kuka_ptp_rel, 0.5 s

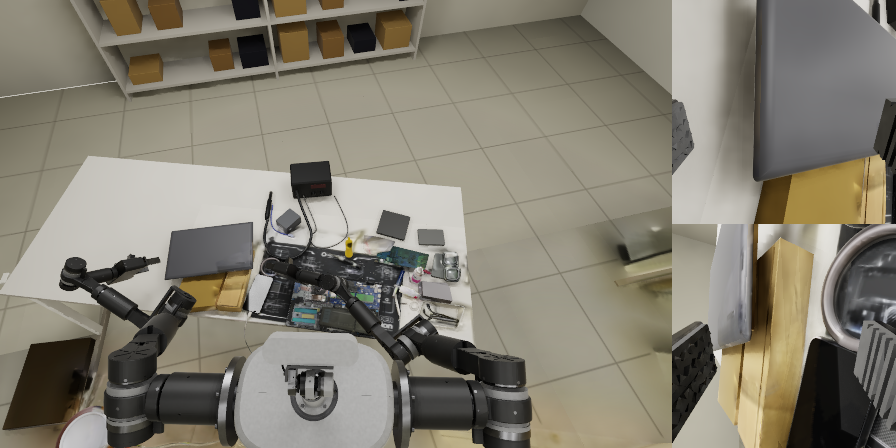R joints -67 107 55 -50 55 29 10, 538 222 91, 39 81 -44, 7 -50 -86, 60. L joints -124 -77 33 -79 -29 110 25, 521 695 143, 58 -48 -66, 11 -76 64, 80. Camera -108 -47 1428, 54 1 -84, 2 -100 0

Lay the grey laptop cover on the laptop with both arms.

R: PTP_REL {A1 0.87, A2 -0.46, A3 -1.82, A4 0.37, A5 1.14, A6 -0.87, A7 1.21}
R: GRIP(60.2)
L: PTP_REL {A1 0.03, A2 1.54, A3 -2.58, A4 6.78, A5 -3.34, A6 -1.25, A7 0.64}
L: GRIP(69.3)
